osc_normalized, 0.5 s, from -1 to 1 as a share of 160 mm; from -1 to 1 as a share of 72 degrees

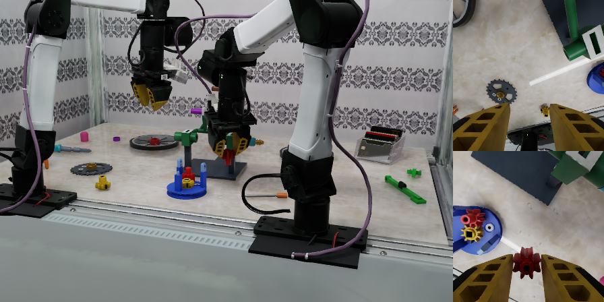R 187 -87 95, 23 12 -97, 57 -82 3, 27. L 272 142 174, 5 8 -100, -48 -87 -10, 38. Camera -865 -412 398, 92 29 -27, 30 -95 1

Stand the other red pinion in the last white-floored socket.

[0.009, -0.007, 0.003, 0.001, -0.002, -0.002, 1.00, 0.008, -0.001, -0.002, 0.002, 0.002, -0.001, 0.17]
